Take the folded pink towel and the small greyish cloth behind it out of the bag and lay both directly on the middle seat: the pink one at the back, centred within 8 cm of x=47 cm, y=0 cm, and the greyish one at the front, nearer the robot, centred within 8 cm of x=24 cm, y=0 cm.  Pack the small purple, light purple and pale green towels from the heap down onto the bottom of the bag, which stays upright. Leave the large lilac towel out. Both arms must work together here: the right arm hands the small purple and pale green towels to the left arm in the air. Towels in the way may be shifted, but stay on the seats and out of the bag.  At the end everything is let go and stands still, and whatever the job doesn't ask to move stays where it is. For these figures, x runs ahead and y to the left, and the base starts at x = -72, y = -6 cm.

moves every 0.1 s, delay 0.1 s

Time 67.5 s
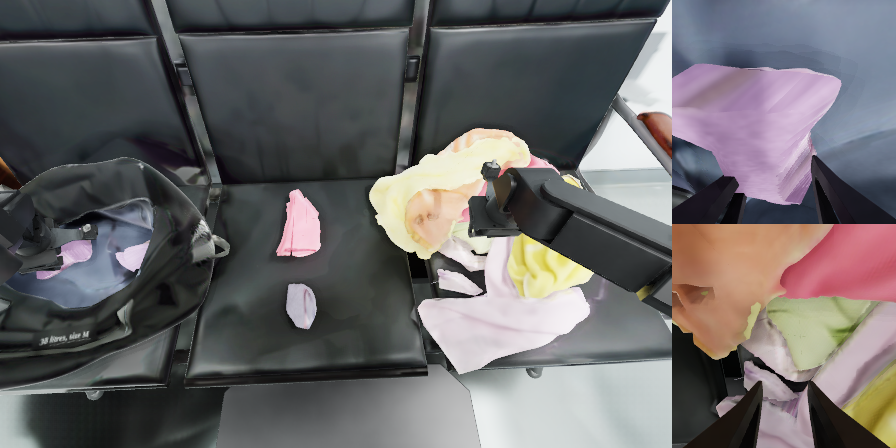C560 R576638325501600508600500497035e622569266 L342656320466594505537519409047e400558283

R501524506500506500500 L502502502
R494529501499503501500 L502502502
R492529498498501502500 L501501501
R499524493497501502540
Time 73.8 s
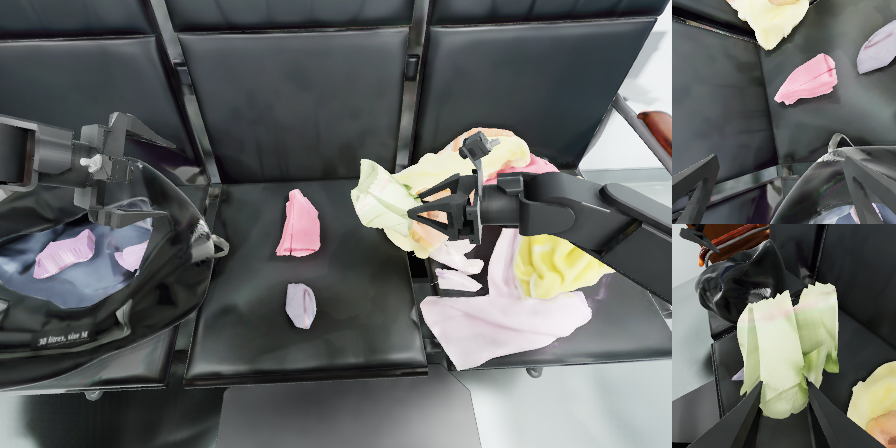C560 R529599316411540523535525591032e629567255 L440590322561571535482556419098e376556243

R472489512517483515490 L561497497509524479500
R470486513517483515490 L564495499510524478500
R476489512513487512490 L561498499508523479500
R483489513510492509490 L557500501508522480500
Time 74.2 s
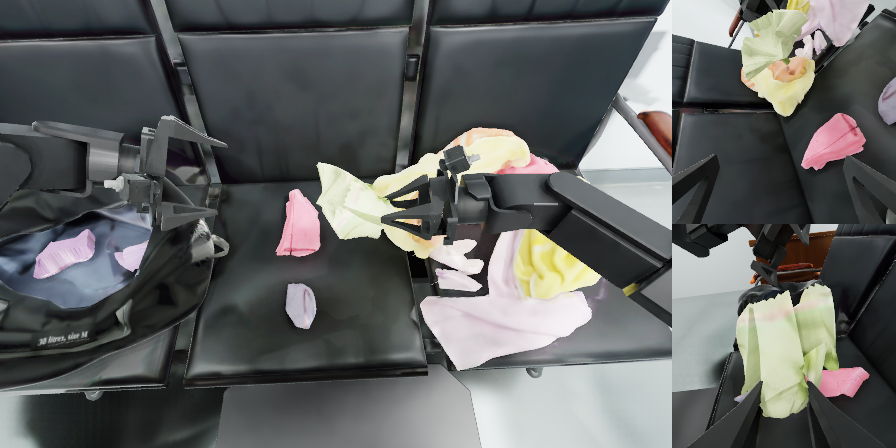C560 R517598314401517503505508600032e619574263 L462587321587546518474574438098e380560249

R495490513507497504490 L546501503506517484500
R499489512503500502490 L536502503504512488500
R501489510503501501490 L520503502501506493500
R501489509503501501490 L511503502499502497500
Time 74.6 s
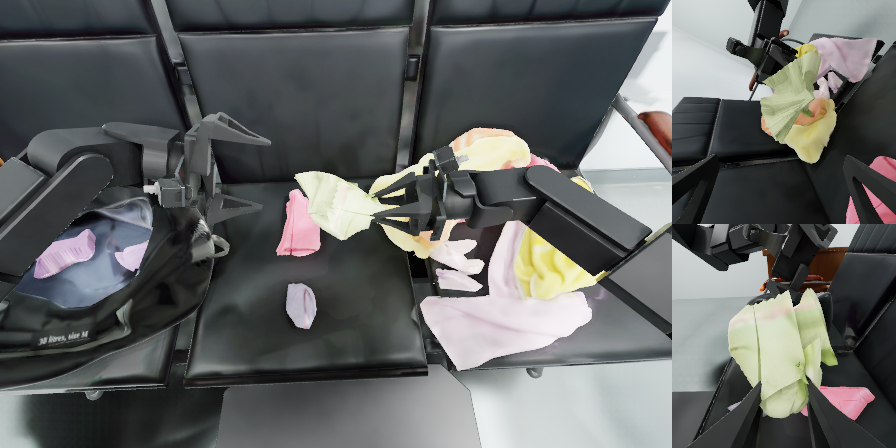C560 R514598315401512498499503600032e615576267 L476586321596528502477584451098e387567257

R501489508503500501490 L506502501
R501489508503500501490 L506501500
R501492507 L506502500
R500497503 L506502500
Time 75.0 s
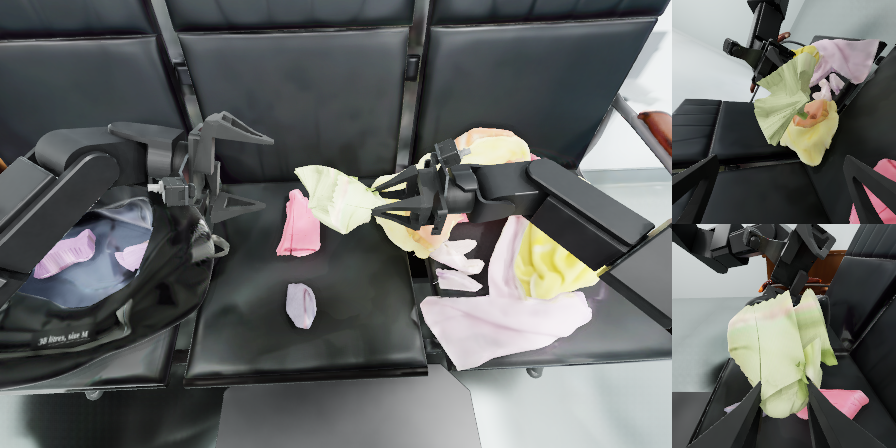C560 R515596317401512499499501600032e615575267 L477586322596527501477584451098e388568258

L506502500
L505501499
L502501500
hold
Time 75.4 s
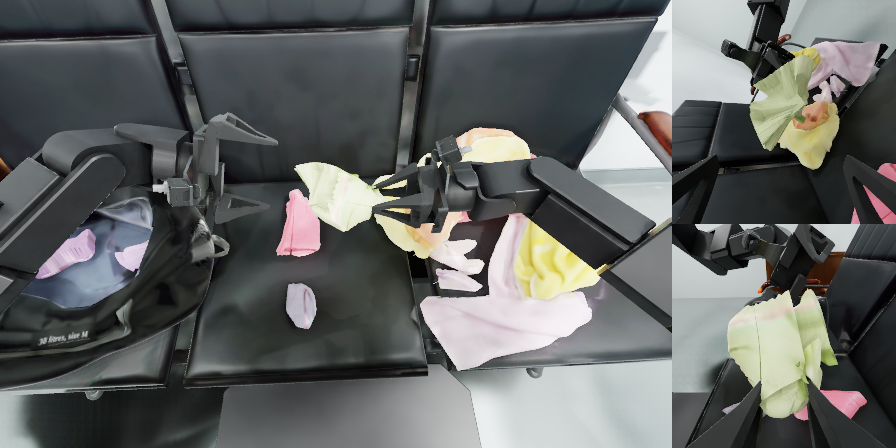C560 R515595317401512499499501600032e615575268 L478587322597526500478584451098e389568259

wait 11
L511502497
L522503494
L535504490
L541504487
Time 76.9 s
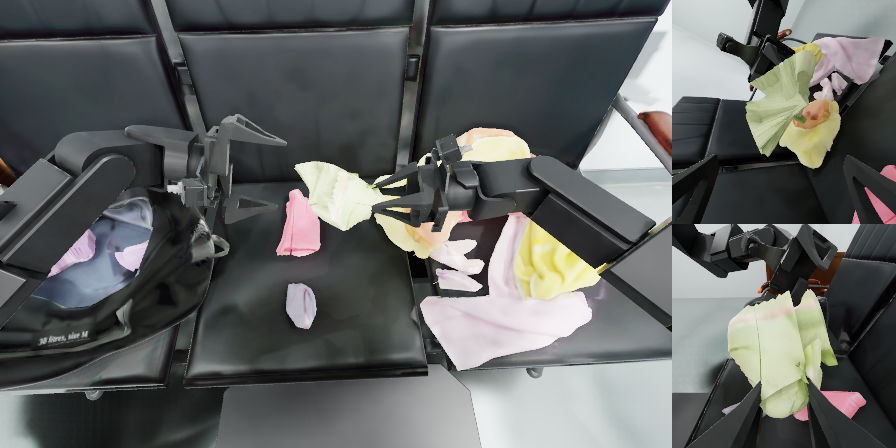C560 R515595317401512499499501600032e615575268 L483588322596527502478584450098e391571260

L541507489
L538509491
L532509494
L528508495
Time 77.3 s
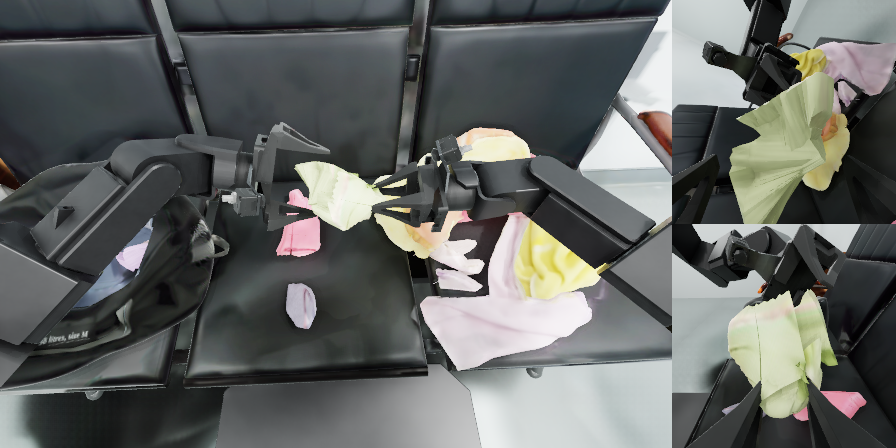C560 R515595317401512499499501600032e615575268 L498590320597526501478584450098e399577264

L515506497500500500460
L505503498500500500460
R500502499 L498503499500500500460
R500502499 L498502499500500500460
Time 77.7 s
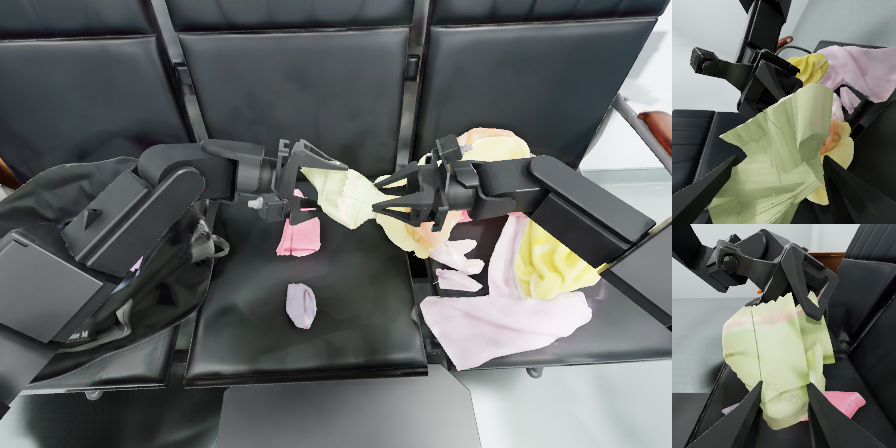C560 R515595318401512499499501600032e615575268 L504591319597525500478584450057e403580266

R500502499 L498503500500499500460
R500502499 L498503499500500500465
R500502499 L498503499500500500477
R500502499 L498502500500500500477
